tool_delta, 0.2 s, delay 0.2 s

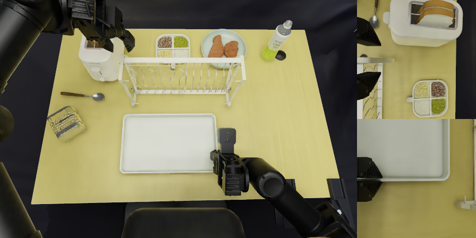R 154 843 143, -1 92 39, 100 1 1, 4. L -184 601 444, -1 98 21, 100 0 1, 47. Camera 870, 1 95 32, 100 -1 0

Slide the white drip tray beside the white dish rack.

R502493501500500500496 L500500500500500500501
